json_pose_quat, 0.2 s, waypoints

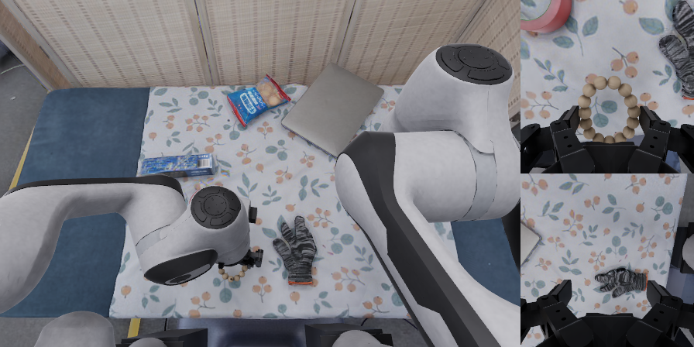R 325 -242 300, -3 1 -100, -100 -4 3, 85. L 230 34 111, -9 1 -100, -19 -98 1, 67. Camera 120 -34 868, 40 0 -92, -3 -100 -1
{"right": {"position": [0.325, -0.242, 0.300], "rotation": [0.008, 0.720, -0.694, -0.014], "gripper": 0.085}, "left": {"position": [0.230, 0.034, 0.111], "rotation": [0.001, -0.994, 0.096, 0.045], "gripper": 0.067}}

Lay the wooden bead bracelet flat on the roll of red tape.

{"left": {"position": [0.264, 0.052, 0.117], "rotation": [0.002, -0.993, 0.107, 0.047], "gripper": 0.027}}
